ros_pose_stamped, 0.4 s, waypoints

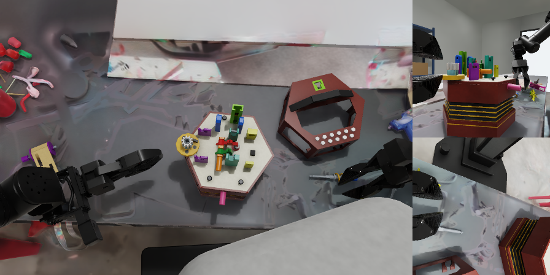R 285 -294 55, -19 58 -79, 98 17 -11, 20. L 365 157 154, 34 -94 -1, 0 1 -100, 23. Camera 151 56 914, 31 -2 -95, -5 -100 0
right_pose: {position: {x: 0.2845, y: -0.2942, z: 0.0552}, orientation: {x: -0.621, y: -0.714, z: -0.165, w: 0.278}}
right_gripper: {position: 0.0196}
left_pose: {position: {x: 0.3645, y: 0.1574, z: 0.1540}, orientation: {x: -0.124, y: 0.700, z: -0.693, w: 0.123}}
left_gripper: {position: 0.0231}

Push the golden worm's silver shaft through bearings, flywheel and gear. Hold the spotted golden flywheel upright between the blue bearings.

right_pose: {position: {x: 0.3187, y: -0.3692, z: 0.0622}, orientation: {x: -0.713, y: -0.613, z: -0.207, w: 0.271}}
right_gripper: {position: 0.0207}
left_pose: {position: {x: 0.3644, y: 0.1573, z: 0.1540}, orientation: {x: -0.124, y: 0.700, z: -0.693, w: 0.123}}
left_gripper: {position: 0.0233}
